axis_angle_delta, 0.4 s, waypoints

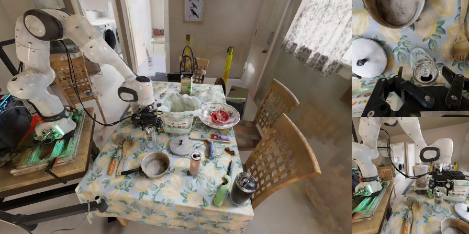R 526 -211 137, 0 -2 -100, -90 43 -1, 87. Camera 465 -901 778, 25 75 -62, 95 -31 0

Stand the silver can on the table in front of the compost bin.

position: -0.2 0.2 8.8; rotation: 0.71 0.70 -0.08 0.6; gripper: 8.8
